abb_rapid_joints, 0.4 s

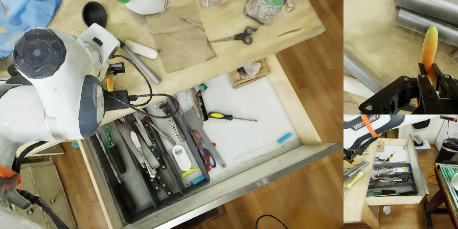R joints 22 48 -34 -78 30 135 -6, 803 -46 39, 28 -6 -96, 20 98 0, 14. Camera 533 -155 622, 15 -5 -99, -32 -95 0
MoveAbsJ [21.9,48.0,-33.9,-78.1,30.1,134.6,-6.5], vmax, fine, tool0;
g_MoveTo 13.5;

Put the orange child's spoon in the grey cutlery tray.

MoveAbsJ [30.6,22.4,-39.1,-113.1,25.4,144.5,-21.1], vmax, fine, tool0;
g_MoveTo 0.2;
